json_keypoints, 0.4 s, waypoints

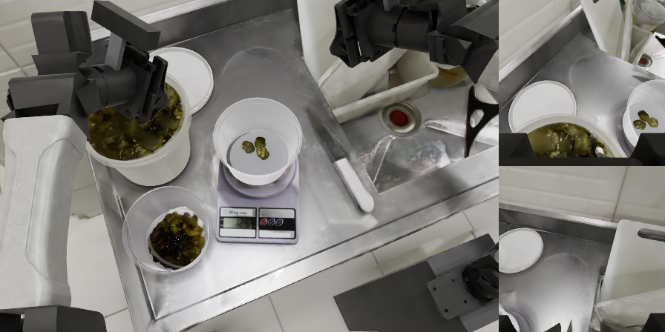R 440 -222 220, 78 21 -59, 25 -97 0, 46. L 475 112 199, 41 -64 -65, -84 -54 1, 35. Camera 84 99 764, 35 -14 -92, -38 -93 0
{"right": {"points": [346.4, -246.9, 291.3, 431.5, -190.5, 220.3, 448.1, -253.9, 220.0]}, "left": {"points": [426.3, 188.6, 276.6, 451.7, 96.5, 198.9, 498.3, 126.5, 198.4]}}

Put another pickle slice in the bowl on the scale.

{"right": {"points": [346.2, -247.0, 291.4, 431.5, -190.6, 220.5, 448.0, -253.8, 220.2]}, "left": {"points": [433.0, 178.6, 260.8, 457.9, 86.8, 182.4, 504.7, 117.1, 181.7]}}
